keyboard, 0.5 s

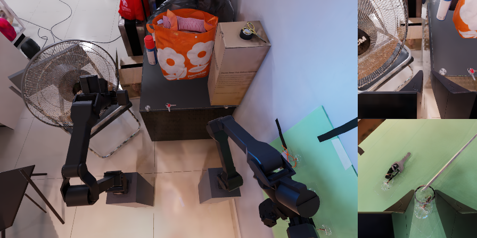R 353 574 -36, 65 49 -59, 27 57 78, 24. L -310 640 461, -4 68 73, 100 -1 7, 10. Camera 911, -1 88 47, 100 1 0

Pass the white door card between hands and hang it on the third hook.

R> d4 f1 s1 x3
